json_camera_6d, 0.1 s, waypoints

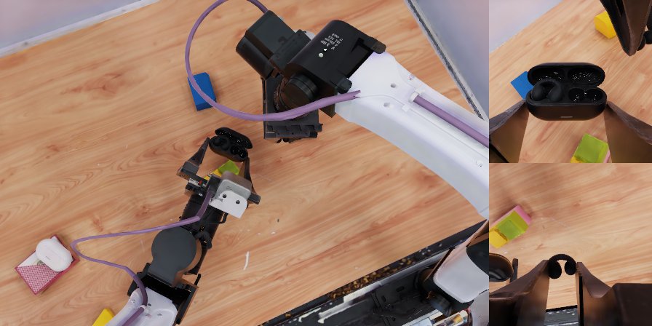R 61 -48 645, -8 5 100, 100 -2 8, 26. L -30 -15 653, 38 -89 24, 89 43 17, 68. Camera 755, 0 -26 -96
{"right": {"position": [0.061, -0.048, 0.645], "rotation": [-0.026, -0.998, 0.053, 0.996, -0.022, 0.084], "gripper": 0.026}, "left": {"position": [-0.030, -0.015, 0.653], "rotation": [0.256, -0.144, -0.956, 0.887, 0.429, 0.173], "gripper": 0.068}}

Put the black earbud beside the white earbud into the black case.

{"right": {"position": [0.033, -0.050, 0.596], "rotation": [0.251, -0.966, -0.054, 0.961, 0.242, 0.133], "gripper": 0.021}, "left": {"position": [-0.030, -0.015, 0.654], "rotation": [0.259, -0.152, -0.954, 0.886, 0.431, 0.172], "gripper": 0.055}}
